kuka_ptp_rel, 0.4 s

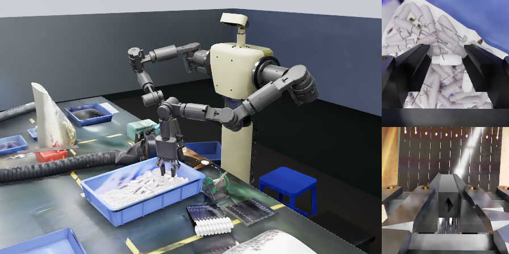R joints -14 67 -19 -97 88 49 -38, 253 -146 32, -13 36 -92, 94 35 1, 0. L joints -139 -116 155 -44 -46 84 81, 412 -8 40, -14 -16 -98, -62 79 -4, 39. Camera 1243 1419 878, -52 -78 -34, -83 56 0

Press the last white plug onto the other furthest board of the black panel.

L: GRIP(29.7)
